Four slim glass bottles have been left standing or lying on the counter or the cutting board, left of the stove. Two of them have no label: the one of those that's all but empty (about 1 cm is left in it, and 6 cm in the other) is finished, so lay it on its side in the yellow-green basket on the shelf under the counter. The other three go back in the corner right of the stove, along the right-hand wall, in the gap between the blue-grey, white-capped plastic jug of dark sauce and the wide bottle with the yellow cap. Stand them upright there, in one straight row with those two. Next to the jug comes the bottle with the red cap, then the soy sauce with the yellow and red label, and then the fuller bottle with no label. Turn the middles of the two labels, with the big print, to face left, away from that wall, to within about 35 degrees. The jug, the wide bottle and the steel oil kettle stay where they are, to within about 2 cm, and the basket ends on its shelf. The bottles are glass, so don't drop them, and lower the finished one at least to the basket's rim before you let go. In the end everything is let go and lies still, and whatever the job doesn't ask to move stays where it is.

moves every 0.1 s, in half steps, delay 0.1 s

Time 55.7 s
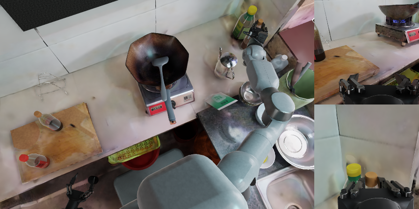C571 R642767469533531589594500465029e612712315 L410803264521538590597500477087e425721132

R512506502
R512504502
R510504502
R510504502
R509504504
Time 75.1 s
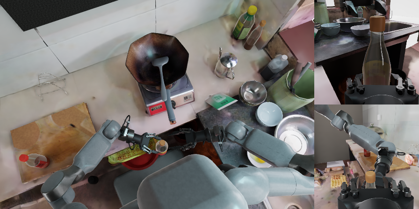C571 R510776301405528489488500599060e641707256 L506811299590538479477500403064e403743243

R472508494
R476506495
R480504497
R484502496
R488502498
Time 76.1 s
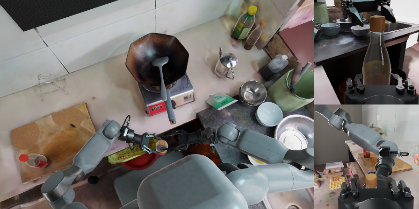C571 R502779300404527489488500599060e640710262 L506811299590538479477500403064e403743243

R499502502500500500460
R500502500500500500460
R500502500500500500470
R500500500500500500473
R500500500500500500473
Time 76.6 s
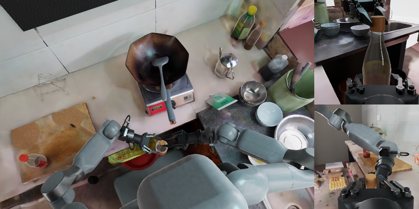C571 R502779300404526489489500599028e640711263 L506811299590538479477500403064e403743243

R500500500500500500473
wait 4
L500500500500500500526
L500500500500500500526
L500500500500500500523
R498496499 L499504497500500500508
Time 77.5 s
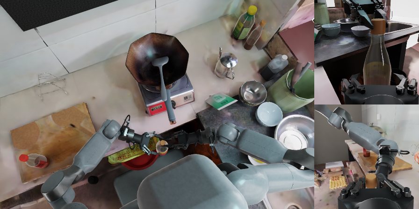C571 R502780300404527489489500599028e640711263 L506810299590538479477500403083e403742243

R498496499 L500504496
R498496499 L499504497
L499504497
L497502497
L475492503
L456484509
L453480516
L472488513
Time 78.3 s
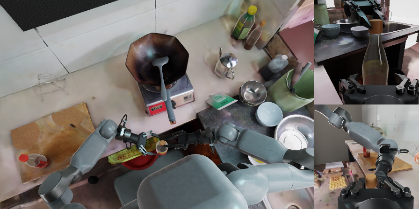C571 R502779300404527489488500599028e640711263 L501809300590538478477500403087e401741242

L477490508
L478490507e488480508
L474490511e487476510
L478494507
L481494504
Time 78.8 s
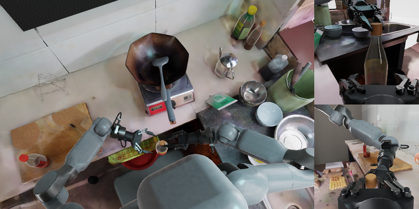C571 R502779300404527489488500599028e640711263 L496806301590538479477500403087e399737243

L483494504
L484494507
L484492507
L487494506e491480512
L492496505e493482512
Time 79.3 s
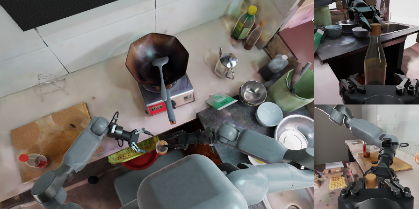C571 R502779300404527489488500599028e640711263 L493805302590537479477500403087e398736243

L495502502
hold
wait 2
R501496503e501502492
R502488505501504503490e500514466
R508478512501508503490e497526430
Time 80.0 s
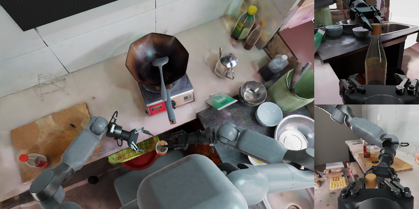C571 R502779300404526489489500599028e639712260 L492805302590538479477500403087e397734244

R519470516499514502490e491536396
R532466523501520503490e480538368
R546468524499524502490e467536352
R562474524497526497490e452530346
R572480519496528494490e443520349
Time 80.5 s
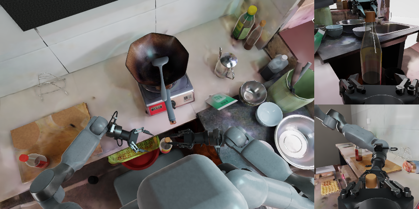C571 R509772303403526501501501600028e635719234 L492805302590538479477500403087e397734244

R575486512497528492490e436510361
R571494504495524492490e436502383
R559496502494520493490e446500413
R539498500496514494490e465498448
R517502500497506497490e483498476
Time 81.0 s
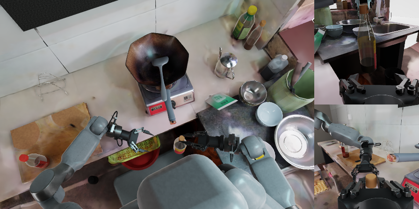C571 R525769304407532517519504598028e622722206 L492805302590538479477500403087e397734244

R506502500
R504502501
R504502501
R504504501
R504504501
hold
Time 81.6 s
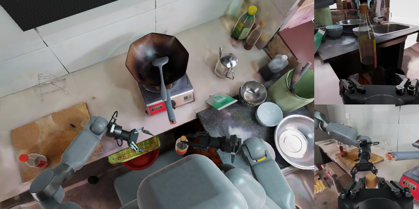C571 R526769304407533518521505598028e620721203 L492805302590538479477500403087e397734244

hold
hold
R503496514503504499490e499502502
R514488548503512499490e503506508
R530472593507524498490e508512518
R549458635510536495490e511516526
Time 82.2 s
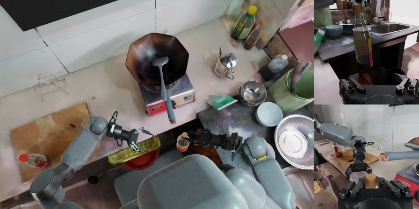C571 R528767311409533525528504596028e620722205 L492805302590538479477500403087e397734244

R570442662512544496490e512520535
R585420674516548498490e516524543
R605406678517552496490e516524547
R617392670517554496490e517522550
R625380654518552498490e517522551
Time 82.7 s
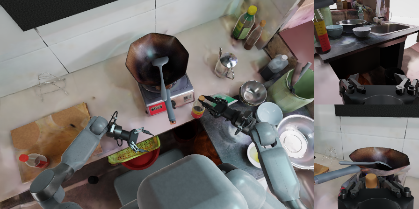C571 R551750353430531565567495574028e623727213 L492805302590538479477500403087e397734244

R626376628518550498490e513520550
R623380603515546499490e512518547
R609388579515540499490e511514543
R592402557513534499490e510510536
R570426536509524499490e506508528
